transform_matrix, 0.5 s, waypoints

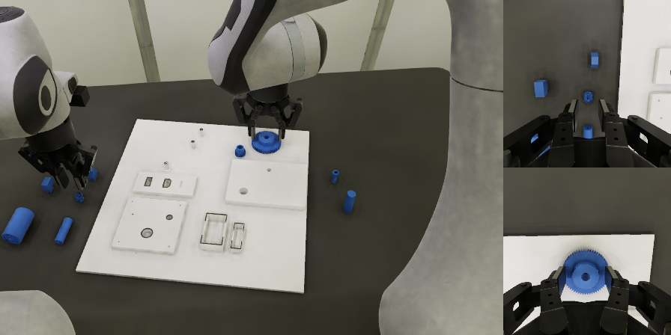R 542 -134 37, 0 0 -100, -27 -96 0, 47. L 450 245 61, 0 -1 -100, -26 -97 1, 25. Camera -151 5 702, 67 -10 -74, -15 -99 0
right matrix: 0.963 -0.269 0.004 0.542 -0.269 -0.963 0.002 -0.134 0.004 -0.003 -1.000 0.037; gripper: 0.047
left matrix: 0.966 -0.259 0.003 0.450 -0.259 -0.966 -0.008 0.245 0.005 0.007 -1.000 0.061; gripper: 0.025

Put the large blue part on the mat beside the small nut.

right matrix: 0.963 -0.268 -0.005 0.541 -0.268 -0.963 0.002 -0.134 -0.006 -0.001 -1.000 0.038; gripper: 0.003
left matrix: 0.966 -0.258 0.003 0.450 -0.258 -0.966 -0.009 0.245 0.005 0.008 -1.000 0.061
